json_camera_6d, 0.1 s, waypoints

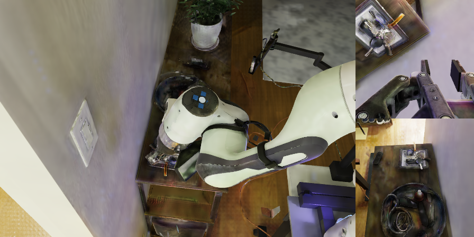R -50 109 880, -27 42 87, -71 52 -47, 31. Camera 1046, 0 -63 -78
{"arm": {"position": [-0.050, 0.109, 0.880], "rotation": [0.647, 0.746, -0.158, -0.712, 0.517, -0.475], "gripper": 0.031}}

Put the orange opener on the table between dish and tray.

{"arm": {"position": [-0.046, 0.117, 0.912], "rotation": [0.645, 0.740, -0.188, -0.724, 0.514, -0.460], "gripper": 0.031}}
